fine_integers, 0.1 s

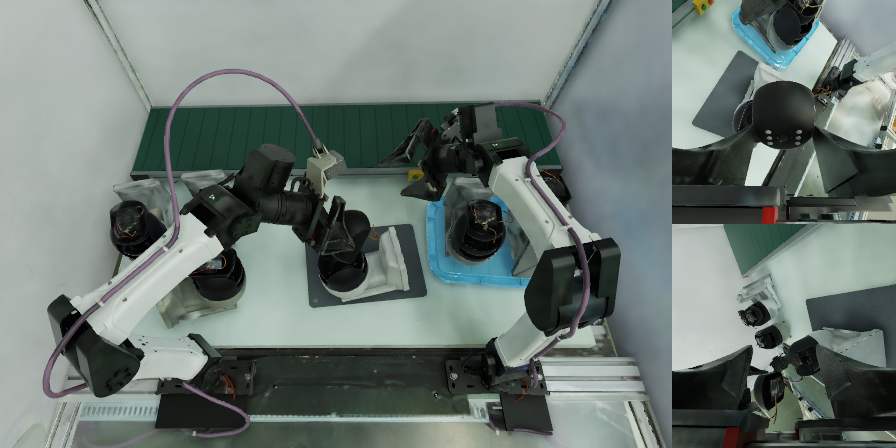R 361 -101 238, 39 71 -59, -23 -54 -81, 86. L 208 20 272, 22 -80 -55, -78 -49 39, 73. Camera -175 8 951, 51 2 -86, 1 -100 -2
36054,-10124,23754,-21639,4881,-3124,8571,20777,2038,27181,20773,-8918,7591,7320

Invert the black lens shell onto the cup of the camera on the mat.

35982,-10164,23486,-21794,4833,-3095,8660,20493,2809,25006,22324,-11915,6861,3237
